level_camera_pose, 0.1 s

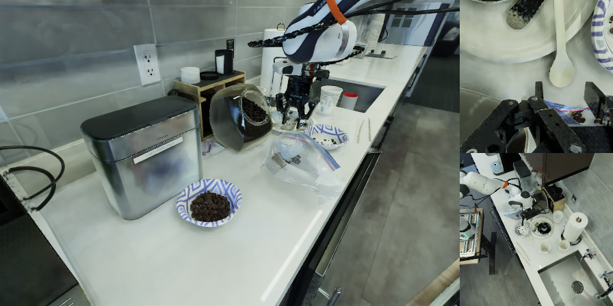R 214 338 700, -4 100 0, 78 3 -62, 50. Camera 412, 0 55 83, 100 0 0
R554584425496600500578503438050

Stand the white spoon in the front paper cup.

R554589424501600500582499443050
